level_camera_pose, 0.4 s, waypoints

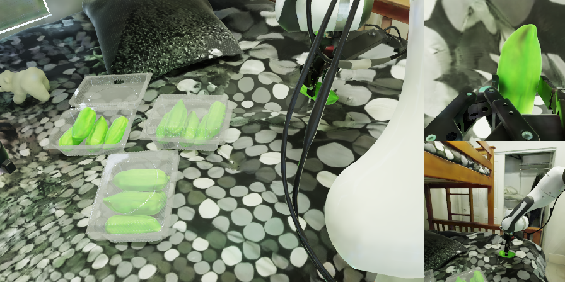R 216 618 854, -5 100 4, -80 -2 -59, 49. Camera 724, -7 67 74, 100 10 0
R554655463495600504420498441049

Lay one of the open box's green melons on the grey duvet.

R554653464495600506422500437009
